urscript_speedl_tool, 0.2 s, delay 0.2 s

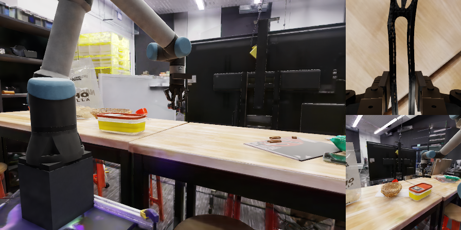R 19 83 1027, 0 100 0, -94 0 -34, 22. Camera 211, 0 12 99, 100 -1 0

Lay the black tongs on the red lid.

speedl(in_tool([-0.136, 0.220, -0.007, 0.01, 0.00, -0.91]), a=5)
rq_move(255)
